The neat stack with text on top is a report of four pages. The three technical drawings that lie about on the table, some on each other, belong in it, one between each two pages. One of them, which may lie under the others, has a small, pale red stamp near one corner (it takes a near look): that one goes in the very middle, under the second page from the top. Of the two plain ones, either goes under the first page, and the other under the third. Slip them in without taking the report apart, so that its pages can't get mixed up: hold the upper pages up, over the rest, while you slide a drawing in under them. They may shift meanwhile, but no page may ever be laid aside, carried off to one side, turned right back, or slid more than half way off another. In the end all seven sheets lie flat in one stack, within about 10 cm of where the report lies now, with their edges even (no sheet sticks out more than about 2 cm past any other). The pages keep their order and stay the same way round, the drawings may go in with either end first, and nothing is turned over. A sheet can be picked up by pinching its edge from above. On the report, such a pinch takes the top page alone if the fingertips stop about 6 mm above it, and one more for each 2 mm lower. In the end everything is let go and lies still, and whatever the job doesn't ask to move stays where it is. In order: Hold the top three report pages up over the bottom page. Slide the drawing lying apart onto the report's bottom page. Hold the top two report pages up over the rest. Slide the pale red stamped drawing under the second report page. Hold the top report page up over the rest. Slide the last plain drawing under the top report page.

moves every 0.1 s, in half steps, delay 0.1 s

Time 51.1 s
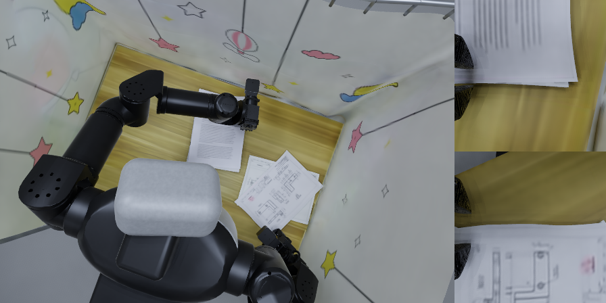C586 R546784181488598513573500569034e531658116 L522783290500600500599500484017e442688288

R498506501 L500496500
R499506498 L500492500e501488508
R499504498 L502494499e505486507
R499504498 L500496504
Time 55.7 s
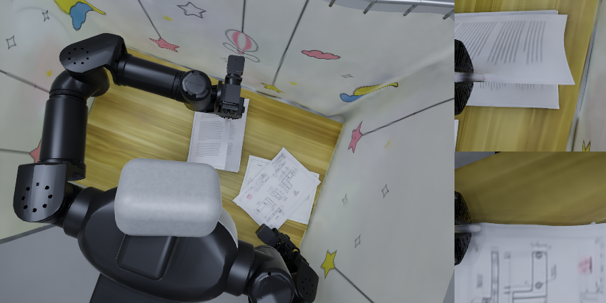C586 R544783185485598514569500572009e534659117 L507741292500600500599500485009e422665303

R483480570510480509492
R481486570507480506492
R482490572504478505492
R483490574504478505492
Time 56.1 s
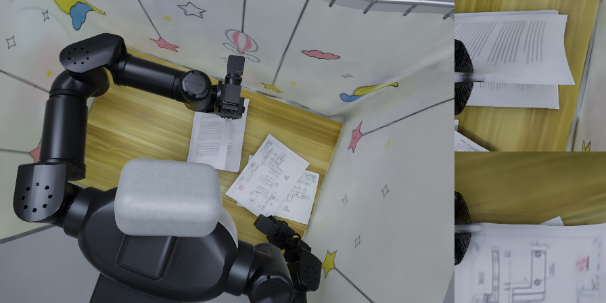C586 R541780198478596515558501581009e542666120 L507741292500600500599500485009e422665303

R484496573502480499492
R481502577500478496492
R476500574501478497492
R479500576501478497492
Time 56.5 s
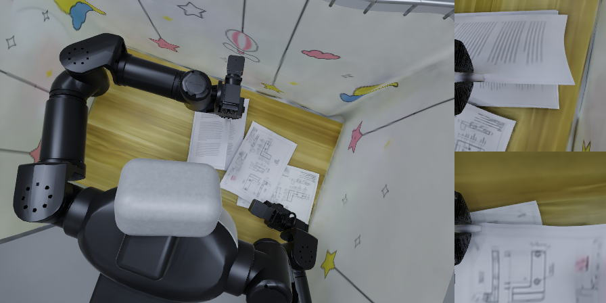C586 R537779211477597511545501589009e552678128 L507741292500600500599500485009e422665303

R479502576500478496492e552566570
R483502574500480496492e544560571
R482502572500478496492
R481504575500478496492
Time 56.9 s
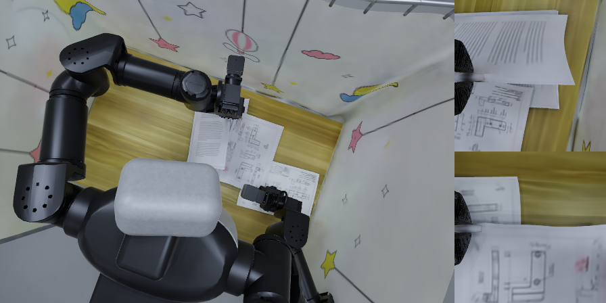C586 R534780224478597507532501595009e560690141 L507741292500600500599500485009e422665303

R482502572500480496492
R471504568500484496492
R458504562501486493492
R458504550500488496492
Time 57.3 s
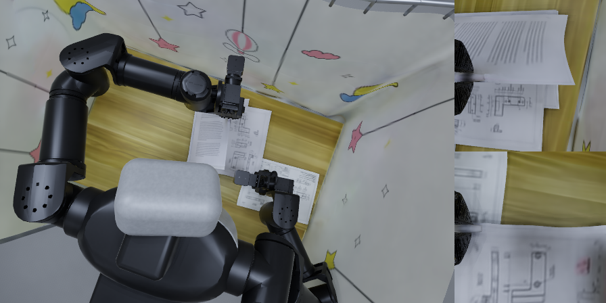C586 R529781237481598503519500598009e561701154 L507741292500600500599500485009e422665303

R452502535499494498492e488532546
R453500523e486526536
R450500516
R462500513
